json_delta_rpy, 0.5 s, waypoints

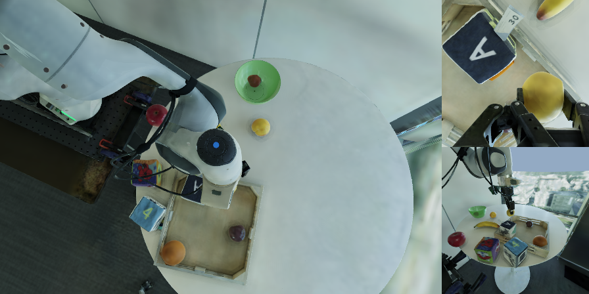R 600 -82 130, 12 -7 -99, 57 82 1, 49. Camera 610 -154 977, -8 19 -98, 92 40 0

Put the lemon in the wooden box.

{"arm": {"position": {"x": 58.6, "y": -176.0, "z": -39.4}, "rotation": {"roll": 3.6, "pitch": 5.6, "yaw": -18.3}, "grip": 0.11}}
